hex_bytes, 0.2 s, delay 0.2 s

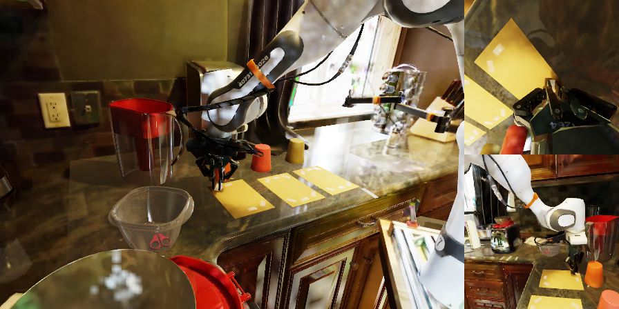R -32 400 730, 0 100 2, -98 0 21, 13. Camera 416, 1 37 93, 100 -4 0

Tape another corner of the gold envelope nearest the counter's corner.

800800800800800800FF8
